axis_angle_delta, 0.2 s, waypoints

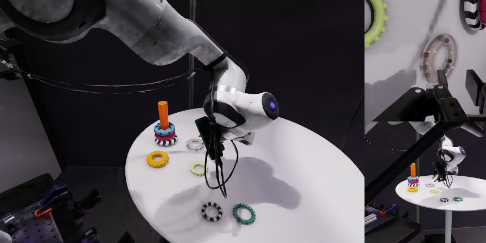R 675 -84 78, 15 71 -69, 15 67 72, 28. Camera 180 -472 501, 61 63 -48, 71 -70 -1

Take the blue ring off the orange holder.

position: -3.2 4.4 2.6; rotation: 0.89 -0.13 0.43 2.5; gripper: 3.4
